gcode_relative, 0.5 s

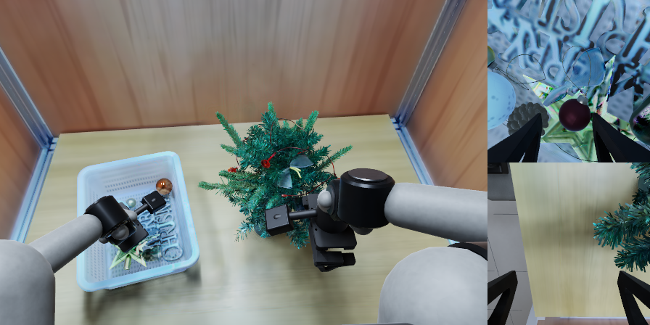R 294 -171 258, -2 1 -100, 100 2 -2, 89. L 437 243 45, 30 2 -95, -73 -64 -24, 44. Camera -17 -12 882, 63 -3 -78, -3 -100 1

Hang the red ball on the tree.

T1 G91 G1 X0.0 Y0.0 Z0.0 A0.0 B0.0 C0.0 S89.4
T2 G91 G1 X0.4 Y-0.6 Z-7.1 A0.5 B0.1 C-0.1 S17.5
